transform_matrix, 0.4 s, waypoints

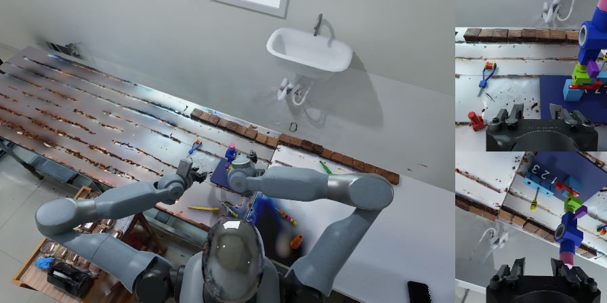R 522 -34 287, 78 -4 -62, -9 98 -18, 41. L 506 152 131, 66 -26 -71, -36 -93 0, 43. Camera -125 12 1229, 56 2 -83, 7 -100 2
right matrix: -0.620 -0.090 0.780 0.522 -0.198 0.979 -0.043 -0.034 -0.760 -0.181 -0.625 0.287; gripper: 0.041
left matrix: 0.662 -0.361 0.656 0.506 -0.256 -0.932 -0.255 0.152 0.704 0.001 -0.710 0.131; gripper: 0.043

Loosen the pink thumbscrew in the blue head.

right matrix: -0.677 0.291 0.676 0.546 0.202 0.957 -0.209 0.028 -0.708 -0.005 -0.706 0.283; gripper: 0.042
left gripper: 0.044
